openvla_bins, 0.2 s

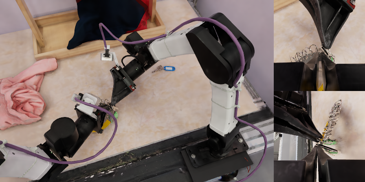R -79 31 719, -77 63 -3, -13 -11 99, 1. L -105 54 709, 48 -67 57, 88 41 -26, 6. Camera 724, -1 -52 -85

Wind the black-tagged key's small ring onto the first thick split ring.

128 128 128 128 128 128 0 128 127 128 128 128 128 0
